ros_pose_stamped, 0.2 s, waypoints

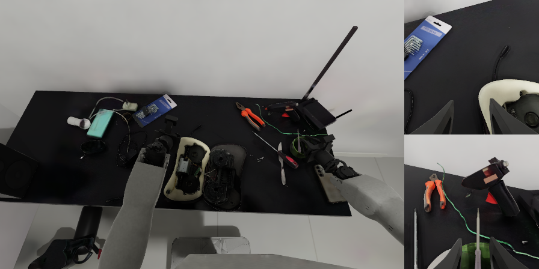R 555 -394 112, 90 34 -28, 35 -94 -1, 27. L 554 183 158, 73 -12 -68, -27 -96 -12, 37. Base. Camera 161 61 893, 47 0 -88, 0 -100 0
right_pose: {position: {x: 0.5549, y: -0.3938, z: 0.1125}, orientation: {x: -0.787, y: -0.138, z: -0.591, w: 0.110}}
right_gripper: {position: 0.0268}
left_pose: {position: {x: 0.5540, y: 0.1833, z: 0.1581}, orientation: {x: 0.904, y: -0.148, z: 0.401, w: 0.002}}
left_gripper: {position: 0.0368}
base: {forward: 0.0000, left: 0.0000, turn_left: 0.000}

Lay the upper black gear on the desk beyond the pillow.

right_pose: {position: {x: 0.5292, y: -0.4056, z: 0.1321}, orientation: {x: -0.787, y: -0.135, z: -0.592, w: 0.108}}
right_gripper: {position: 0.0277}
left_pose: {position: {x: 0.5298, y: 0.1311, z: 0.1512}, orientation: {x: 0.901, y: -0.200, z: 0.383, w: 0.037}}
left_gripper: {position: 0.0381}
